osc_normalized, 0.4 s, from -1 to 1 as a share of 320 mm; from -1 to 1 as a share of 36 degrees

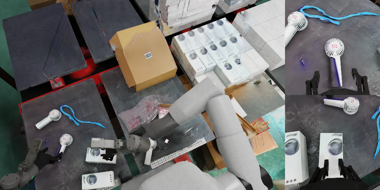R 337 172 109, 28 61 -74, 91 -41 1, 22. L 448 395 79, 48 -43 -76, -66 -75 0, 72. Camera 121 66 1043, 39 -18 -90, -42 -91 0

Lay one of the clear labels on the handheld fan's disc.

[0.024, -0.069, 0.045, 0.076, -0.122, 0.301, 0.40, 0.000, 0.000, 0.000, 0.000, 0.000, 0.000, -1.00]
